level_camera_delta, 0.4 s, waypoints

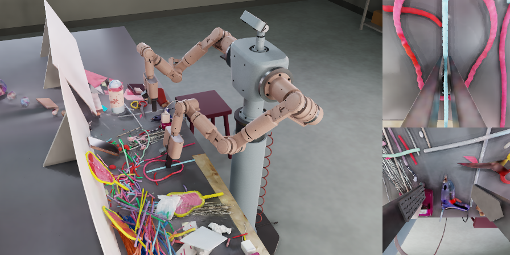R -225 1164 1927, 1 100 0, -34 0 94, 82. L -115 1242 1487, -20 98 -8, -38 0 93, 4. Camera 1268, 0 56 83, 100 0 0

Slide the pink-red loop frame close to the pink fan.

R500500500500500500499 L499479501500501500498
